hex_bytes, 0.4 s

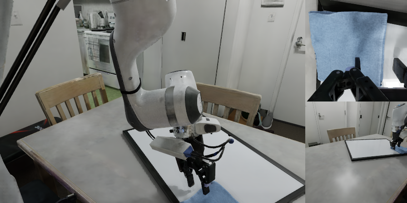R 136 489 458, 19 94 -27, -56 33 76, 56. Camera 537, 0 41 91, 100 0 0

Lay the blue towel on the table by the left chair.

80181B8598008008005D3
